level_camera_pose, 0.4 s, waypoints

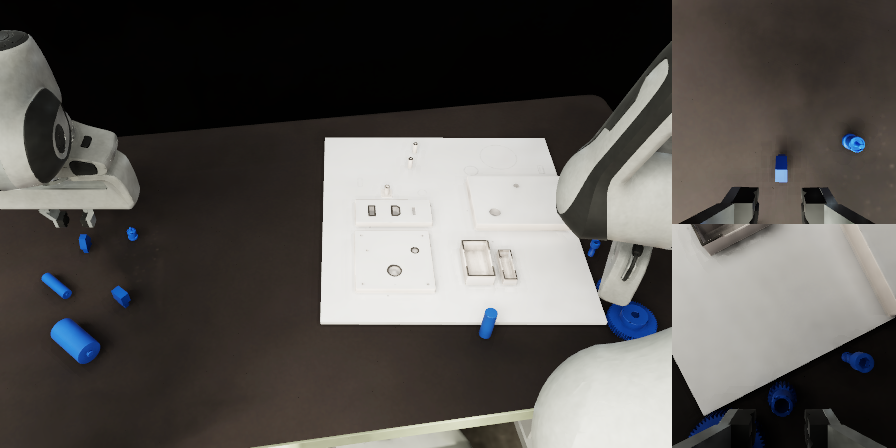R 378 668 537, -1 100 0, 46 0 89, 28. L -370 651 611, 0 100 0, 100 0 0, 24. Camera 716, 0 73 68, 100 0 0
R594667384499600500546500589028 L407663403500600500600500500024

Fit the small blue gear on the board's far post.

R595673384500600501546500589030 L407663403500600500600500500026
